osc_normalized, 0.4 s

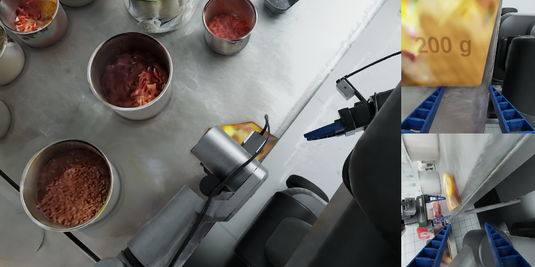R 107 -228 17, 55 73 -40, -24 -32 -91, 57. L 206 -7 14, -1 -7 -100, -100 -2 1, 74. Camera 194 105 847, 16 -19 -97, -77 -63 0

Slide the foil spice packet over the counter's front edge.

[0.006, -0.002, 0.005, -0.001, -0.005, -0.004, -0.10, -0.059, -0.149, 0.005, -0.001, 0.001, -0.003, -0.45]
